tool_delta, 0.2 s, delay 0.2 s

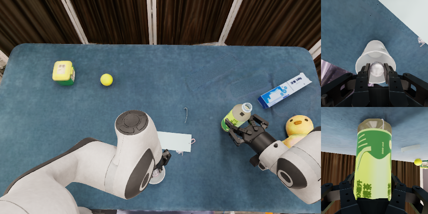R 275 758 261, -49 34 81, -86 0 -52, 55. L -17 756 74, 12 97 -21, 86 0 51, 25. Camera 859, 0 93 37, 100 0 0

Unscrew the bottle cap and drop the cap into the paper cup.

R506499501500500500461 L501498500500500500475
